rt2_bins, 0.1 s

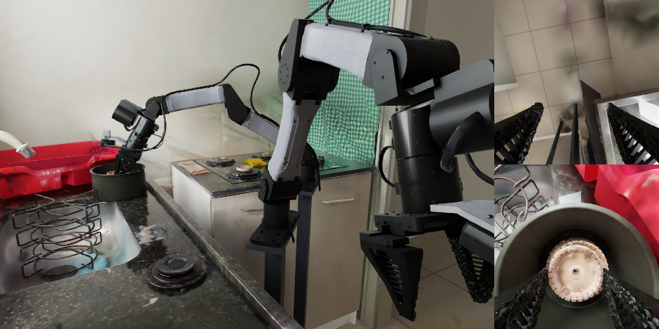R 549 92 73, 43 30 -85, 55 -83 -1, 72. L -274 573 137, -19 26 -95, 80 60 0, 94. Camera -186 922 348, 33 -91 -23, -94 -34 0

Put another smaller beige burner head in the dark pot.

0 127 129 128 129 129 129 99 128 128 128 128 128 128 0
